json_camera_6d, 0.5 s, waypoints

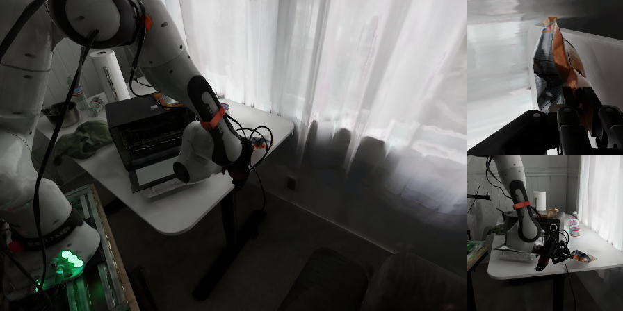R 61 -27 949, 61 -22 76, -22 87 44, 13. Camera 647, -6 -77 -63
{"arm": {"position": [0.061, -0.027, 0.949], "rotation": [0.759, 0.434, -0.485, -0.220, 0.873, 0.435], "gripper": 0.013}}

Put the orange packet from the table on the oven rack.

{"arm": {"position": [0.056, -0.078, 0.902], "rotation": [0.892, 0.255, -0.373, -0.089, 0.909, 0.407], "gripper": 0.012}}
